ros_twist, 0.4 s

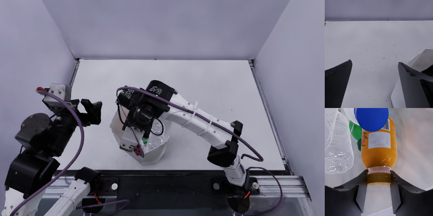R 207 97 252, 11 31 -94, 24 91 33, 38. L 211 258 357, 98 -15 -13, -14 -99 9, 81. Camera -110 10 854, 51 0 -86, 0 -100 0

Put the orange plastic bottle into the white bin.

right_twist: {linear: {x: 0.010, y: -0.001, z: -0.019}, angular: {x: 0.01, y: 0.11, z: -0.08}}
right_gripper: {position: 0.030}
left_twist: {linear: {x: 0.000, y: 0.000, z: 0.000}, angular: {x: 0.00, y: 0.00, z: 0.00}}
left_gripper: {position: 0.082}
